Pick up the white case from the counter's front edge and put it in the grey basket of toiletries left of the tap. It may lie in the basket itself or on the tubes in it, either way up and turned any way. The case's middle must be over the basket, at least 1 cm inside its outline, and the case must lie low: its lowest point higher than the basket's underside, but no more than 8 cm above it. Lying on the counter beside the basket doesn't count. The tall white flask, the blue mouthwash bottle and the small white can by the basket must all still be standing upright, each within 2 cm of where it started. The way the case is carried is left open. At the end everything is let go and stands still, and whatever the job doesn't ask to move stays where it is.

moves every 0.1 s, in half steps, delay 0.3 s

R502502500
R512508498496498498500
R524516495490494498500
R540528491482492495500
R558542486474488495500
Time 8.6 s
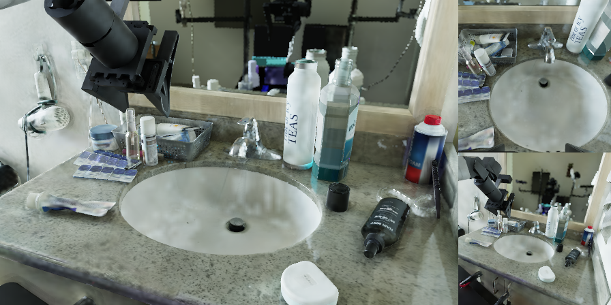C525 R466545388531565569593496463074

R567562480466482497500
R573576470460476499500
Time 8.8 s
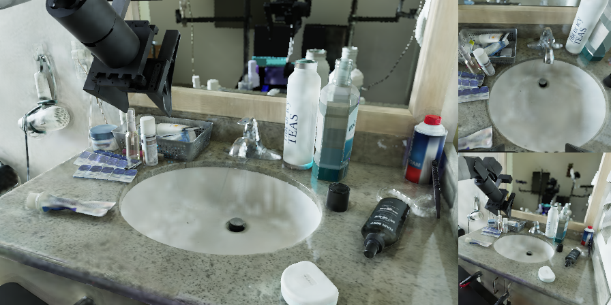C525 R469545387532565569593494464074

R577582461458472501500
R582582453458466503500
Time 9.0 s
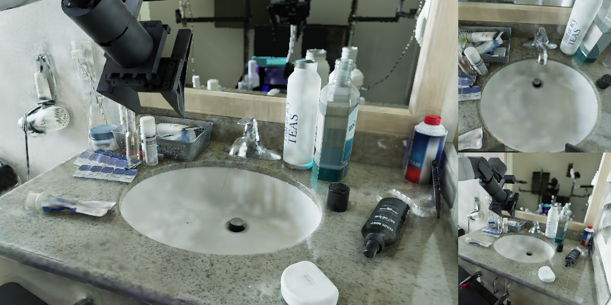C525 R475547386532568566593490465074

R584582447462462507500
R584582439466460511500
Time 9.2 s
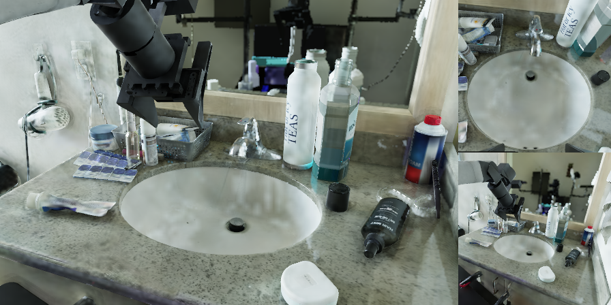C525 R482553384530574561594486470074

R582584433471458515500
R578584429477456517500
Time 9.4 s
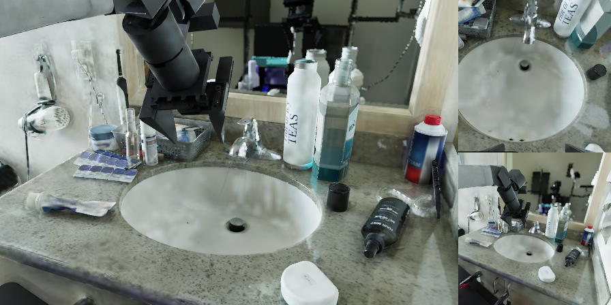C525 R490558380527579555596484477074

R573584424483456519500
R567582424491456522500
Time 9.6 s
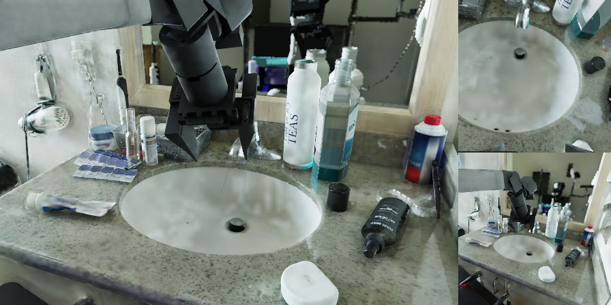C525 R499563374521583551598485484074

R561578422499458522500
R555574424507460520500
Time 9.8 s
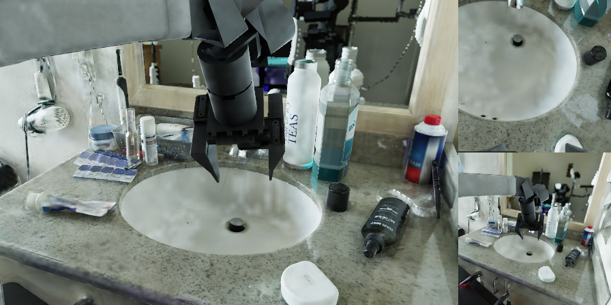C525 R507569368514586549599488492074

R546568425513464518500
R538562431517468517500
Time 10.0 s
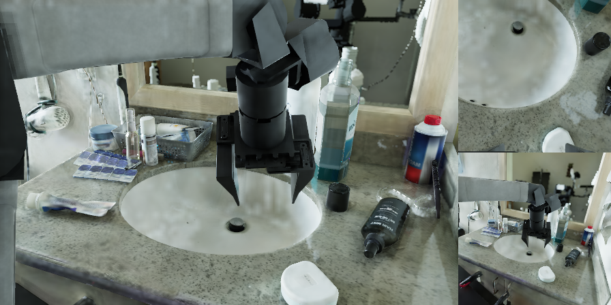C525 R514575361507587548600492499074

R532556439520470515500
R524550447522474513500
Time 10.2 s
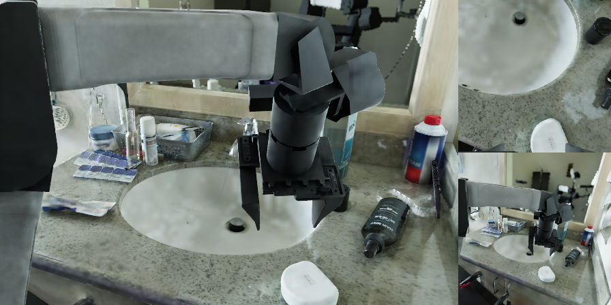C525 R519579353501586550600496506074

R518544455522478511500
R511538462520484509500
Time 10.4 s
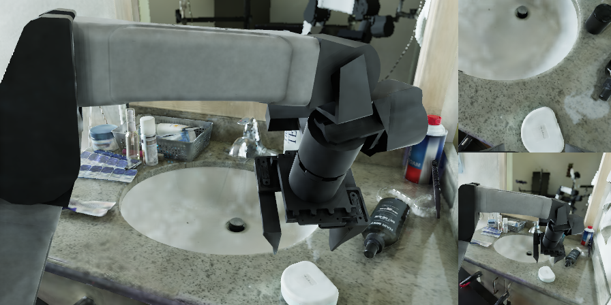C525 R524583347496584554599498510074

R505530474518488509500
R498524488514490506500
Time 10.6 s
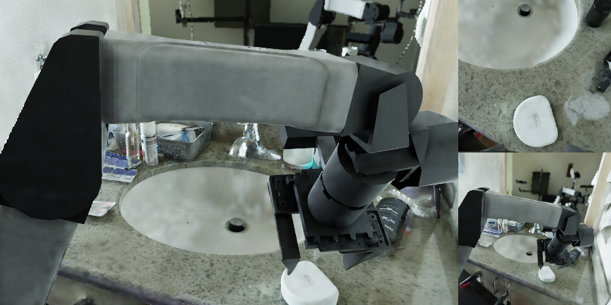C525 R526586342493581558599499515074

R494518498510492508500
R492516504506494508500
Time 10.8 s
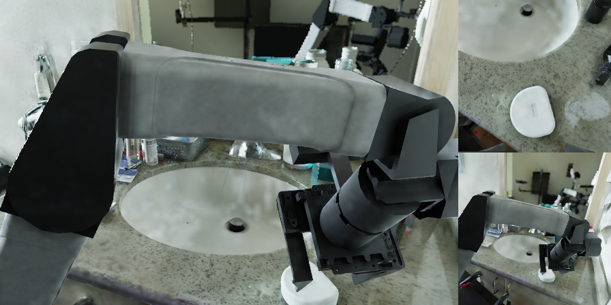C525 R528588339491579561599498517074

R492516504504496510500
R492518502504498510500
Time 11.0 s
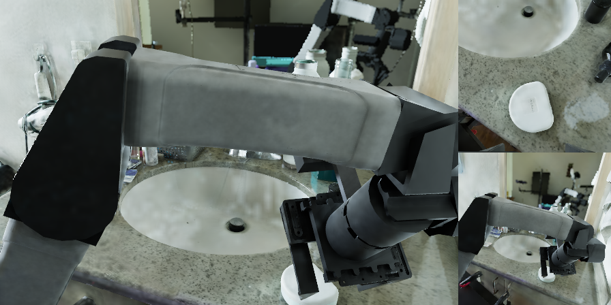C525 R528588338491578562598497519074

R490520502504500510500
R490520502502500510500
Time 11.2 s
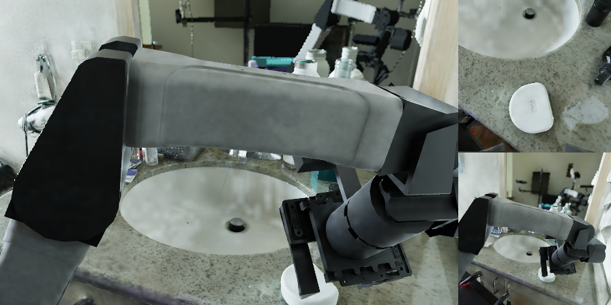C525 R528587338490577563598497520074

R490518500502500510500
R492516498500500508500
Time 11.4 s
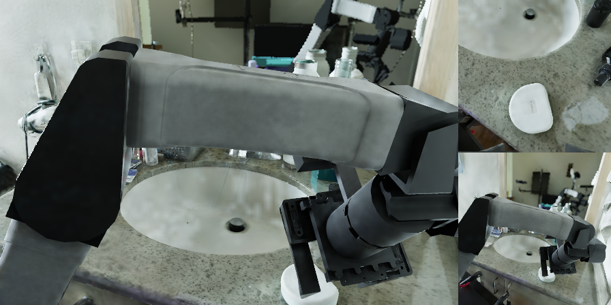C525 R528587338490577563598497520074

R494510498
R496504498
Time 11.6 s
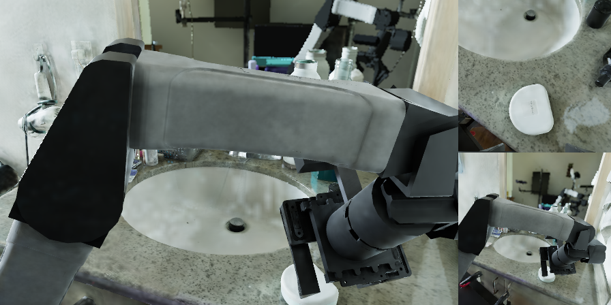C525 R528589339489576563598498520074

hold
hold
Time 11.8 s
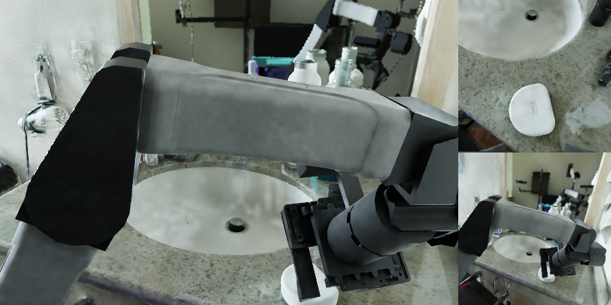C525 R528590339487576563598499520074

hold
hold
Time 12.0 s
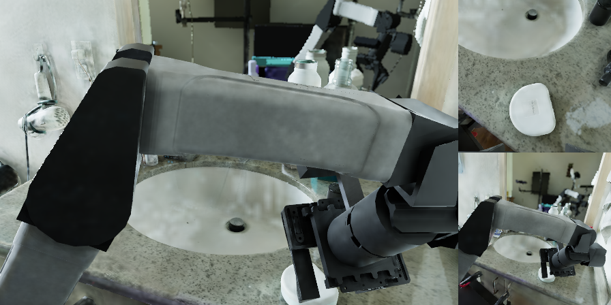C525 R528590339487576563598500520074

hold
hold
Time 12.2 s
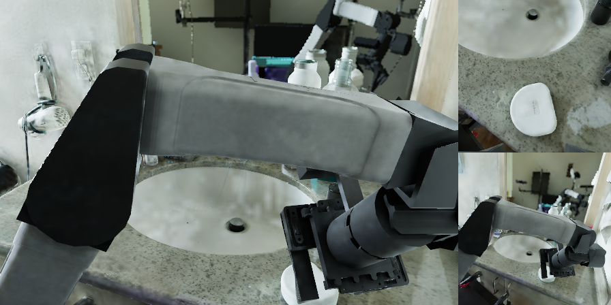C525 R528590339487576563598500520074

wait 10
R500518504496488498500
R502540510492476498500
R499552518488466498500
R497562522486464498500
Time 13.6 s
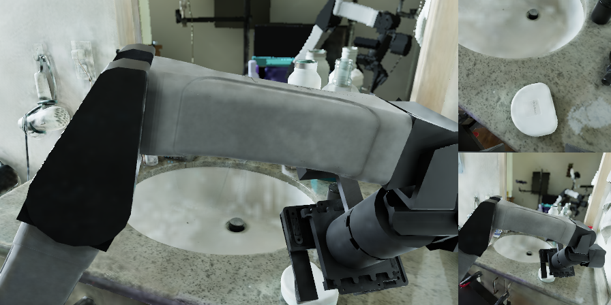C525 R528590339486576563598500521074

R493550532488472498500
R491530536492482498500
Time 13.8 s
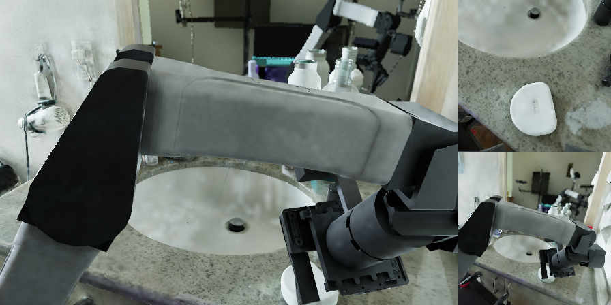C525 R528592339484577562597499526074

R495520526494490498500
R495516524496494498500
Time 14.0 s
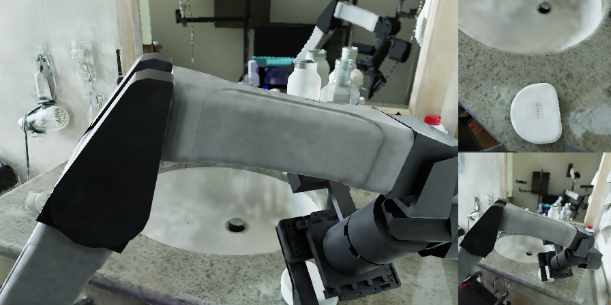C525 R527596341479579558594500534074

R497512522
R495510522
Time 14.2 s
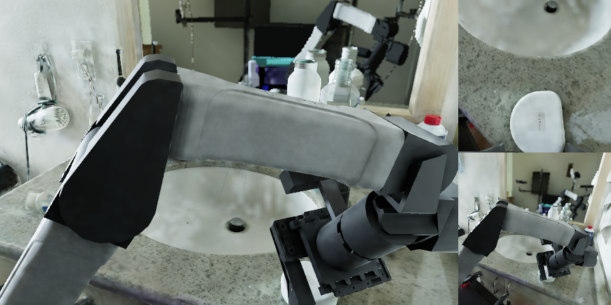C525 R525597344477579557593500537074

R497504520
R497502520
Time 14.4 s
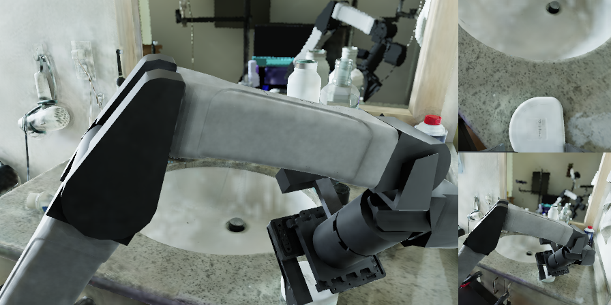C525 R525599345477579557592500538074

R497498518
R497496520
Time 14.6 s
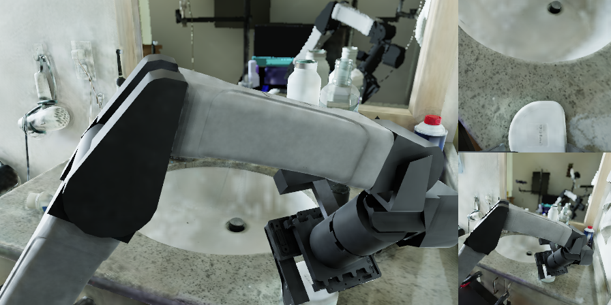C525 R524599347476579556592501539074

R497492522
R499490518
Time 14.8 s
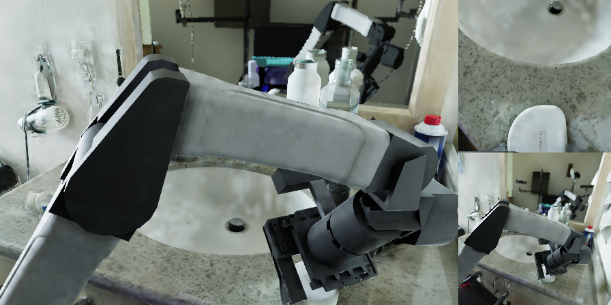C525 R524600347476579556592501538074

R500490514
R502492508
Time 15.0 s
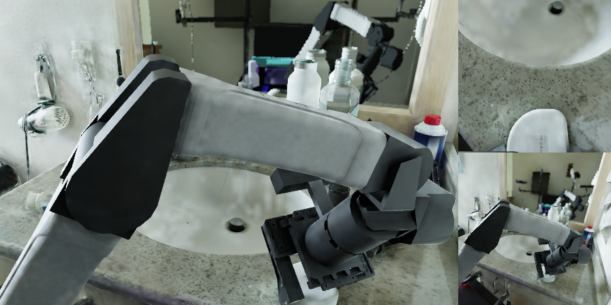C525 R523601349475579556592502538074

R502492506
R502490506
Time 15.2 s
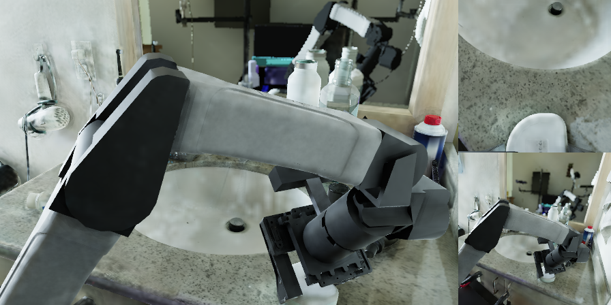C525 R523600350475579556592502539074

R500490506
R500492504
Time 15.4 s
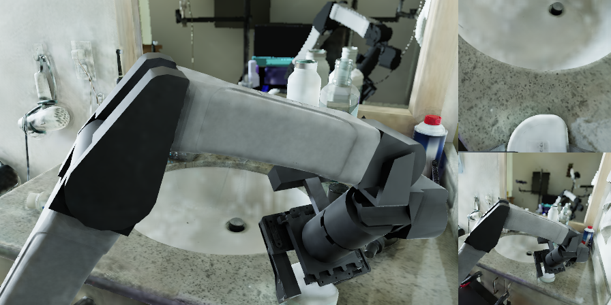C525 R523600350475579556592502538074

R500494502
hold
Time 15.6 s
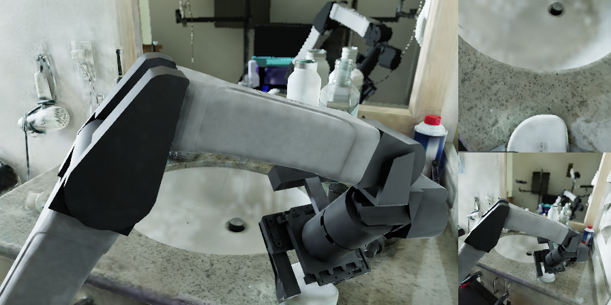C525 R523600350476579556592502538074

hold
hold
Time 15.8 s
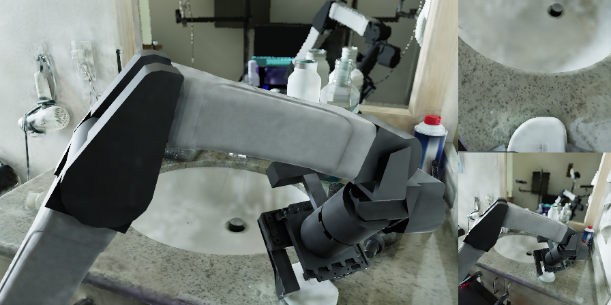C525 R523599350476580556592500539074

hold
R500502500500500500476
